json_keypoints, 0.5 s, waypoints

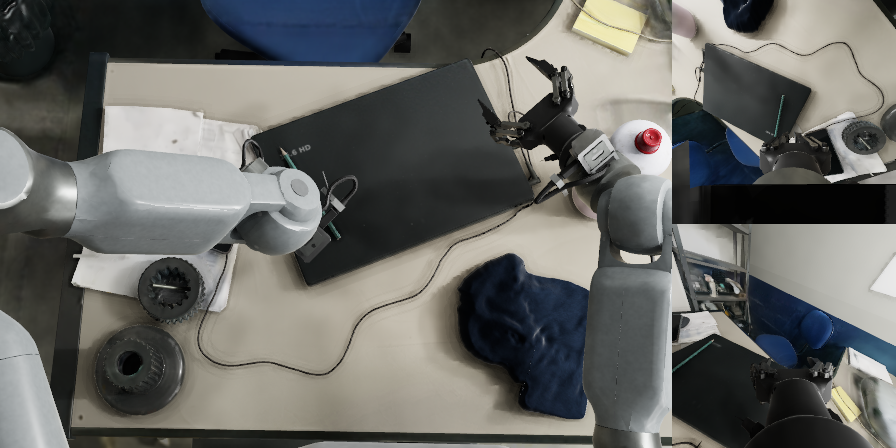R 636 -230 185, 77 44 -47, 61 -72 32, 88. L 471 84 114, 31 2 -95, -71 68 -21, 15. Camera 105 -4 1311, 27 1 -96, 2 -100 0
{"right": {"points": [544.3, -283.0, 241.5, 603.2, -191.2, 167.8, 669.2, -269.5, 202.3]}, "left": {"points": [434.1, 80.8, 228.3, 458.5, 95.5, 110.4, 483.3, 71.8, 117.8]}}

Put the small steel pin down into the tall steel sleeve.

{"right": {"points": [544.2, -282.9, 241.2, 603.0, -190.8, 167.4, 669.5, -269.7, 202.4]}, "left": {"points": [393.9, 206.7, 227.6, 389.9, 204.9, 106.4, 423.5, 196.9, 110.4]}}
